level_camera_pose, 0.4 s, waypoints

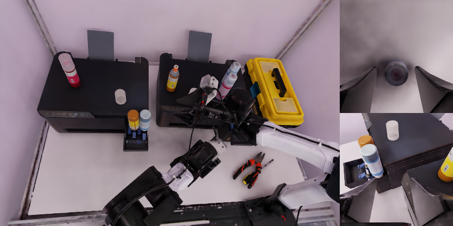R 113 570 356, -95 11 29, 30 8 95, 58. L 247 796 240, 55 69 48, 66 0 -75, 61. Camera 821, 13 86 50, 99 -15 0
R528642339405511529530508595058 L562699310555569548566500425061

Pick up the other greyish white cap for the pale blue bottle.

L562702310554571546565500424044
